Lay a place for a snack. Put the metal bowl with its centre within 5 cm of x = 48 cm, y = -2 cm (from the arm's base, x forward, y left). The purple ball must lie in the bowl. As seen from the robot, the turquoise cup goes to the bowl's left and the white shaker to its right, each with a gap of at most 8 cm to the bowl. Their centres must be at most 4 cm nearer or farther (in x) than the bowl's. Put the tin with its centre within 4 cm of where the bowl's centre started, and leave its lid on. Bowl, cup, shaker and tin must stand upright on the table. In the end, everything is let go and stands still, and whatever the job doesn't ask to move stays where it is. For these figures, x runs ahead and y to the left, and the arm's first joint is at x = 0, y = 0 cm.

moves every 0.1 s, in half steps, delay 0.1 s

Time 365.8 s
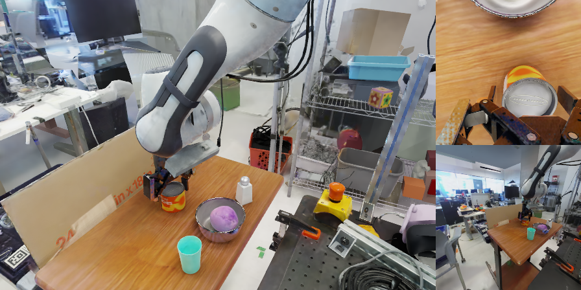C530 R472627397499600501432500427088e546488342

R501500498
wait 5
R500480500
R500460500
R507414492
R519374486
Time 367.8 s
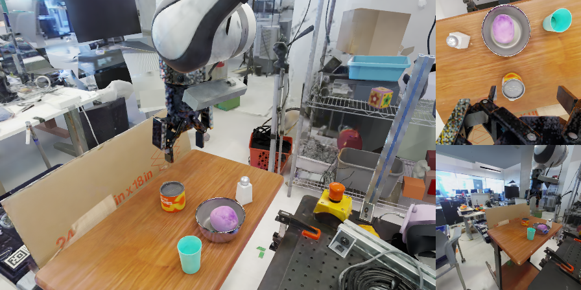C530 R484585384497600498433496426088e572463326

R509500510507502494500
R507498509507502494500
R505498509504502495500
R502498505
R500498504
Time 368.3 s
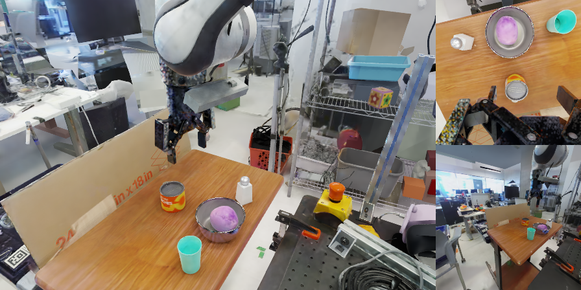C530 R485586385499600499432499426088e572463326

R499498504
R497498503
R497498501
R497498501
R497498501
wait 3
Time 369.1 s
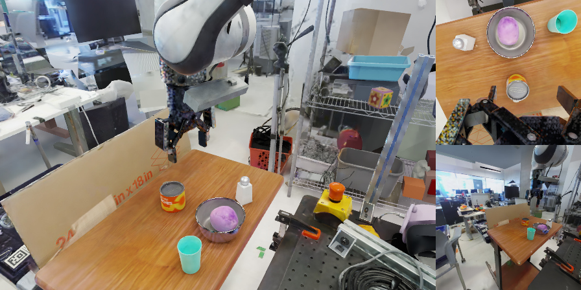C530 R486585385500600500432500427088e572463326

hold
hold
hold
hold
hold
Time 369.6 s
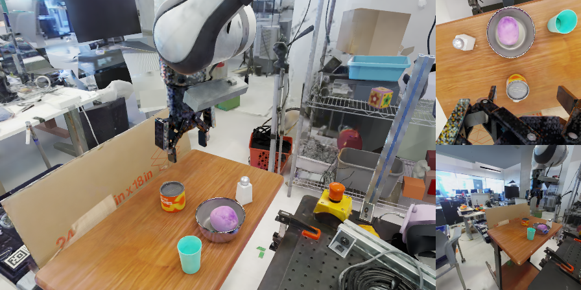C530 R486585385500600500432500427088e572463326

hold
hold
hold
hold
hold
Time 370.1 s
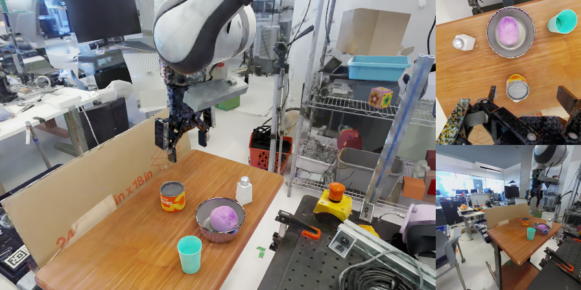C530 R486585385500600500432500427088e572463326

done
